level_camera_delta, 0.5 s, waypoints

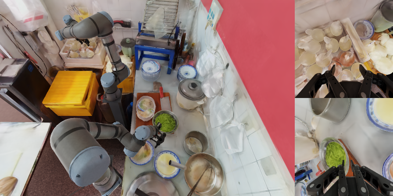R 80 1010 433, 35 85 40, -55 53 -64, 25. L -635 916 1336, 12 97 23, 90 -1 -43, 84. Camera 1091, 0 81 58, 100 0 0

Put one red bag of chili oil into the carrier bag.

R476425446495497501510 L500500500500500500499
